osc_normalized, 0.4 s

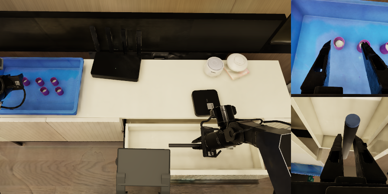R 363 -195 24, 5 46 -89, -100 -3 -8, 14. L 580 496 121, 80 11 -59, 14 -99 1, 39. Camera 150 1 854, 44 0 -90, 3 -100 2

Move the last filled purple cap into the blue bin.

[0.013, 0.158, -0.304, 0.000, -0.004, -0.002, 1.00, -0.305, -0.116, 0.106, 0.018, -0.097, -0.022, 0.20]
